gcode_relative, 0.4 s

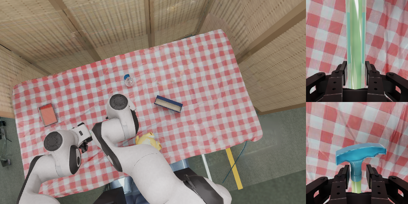R 484 46 136, -8 25 -97, -95 -30 1, 27. L 431 225 136, 0 0 -100, -95 -30 0, 26. Camera 353 -126 1210, 16 -4 -99, -26 -96 0

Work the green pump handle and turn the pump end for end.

T1 G91 G1 X0.4 Y0.0 Z1.0 A-0.1 B0.1 C-0.4 S55.2
T2 G91 G1 X0.4 Y-0.1 Z-0.1 A0.0 B0.0 C0.0 S0.0
